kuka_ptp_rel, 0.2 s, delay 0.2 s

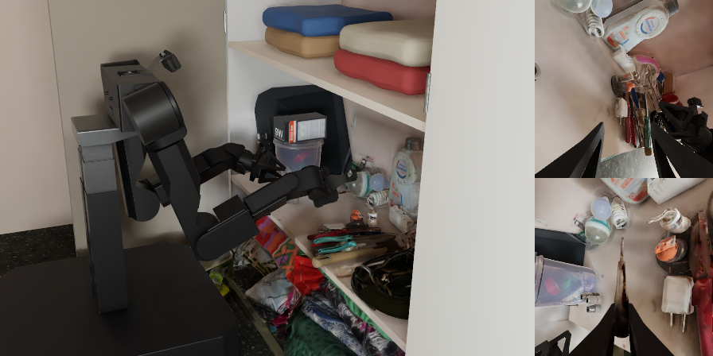R joints -20 -2 -4 -96 -44 -17 70, 521 -126 130, 65 57 -50, -1 -65 -76, 12. L joints 4 6 0 108 53 13 -52, 452 76 133, 77 -59 -26, -9 -50 86, 46. Camera -297 -1645 802, 36 87 -34, 93 -38 0

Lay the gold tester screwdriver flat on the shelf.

R: PTP_REL {A1 1.16, A2 -2.18, A3 -2.17, A4 0.38, A5 -5.61, A6 0.94, A7 -1.20}
R: GRIP(0.0)
L: PTP_REL {A1 1.83, A2 1.38, A3 -0.35, A4 -3.42, A5 6.88, A6 0.84, A7 1.53}
L: GRIP(45.4)
